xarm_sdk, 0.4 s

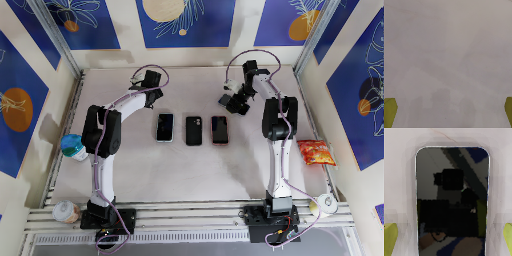R 517 -225 30, 21 28 -94, 81 -58 1, 92. L 530 202 79, 62 27 -74, 49 -87 9, 92. Camera -168 -15 952, 51 0 -86, -2 -100 -1
right.set_servo_cartesian([517.1, -224.9, 30.2, 179.3, -20.5, 54.8])
right.set_gripper_position(841)
left.set_servo_cartesian([530.4, 201.5, 78.9, 172.7, -42.1, 34.5])
left.set_gripper_position(846)

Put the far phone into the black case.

right.set_servo_cartesian([518.2, -225.7, 16.1, 179.1, -20.0, 54.8])
right.set_gripper_position(850)
left.set_servo_cartesian([530.2, 201.4, 78.9, 172.7, -41.9, 34.4])
left.set_gripper_position(850)
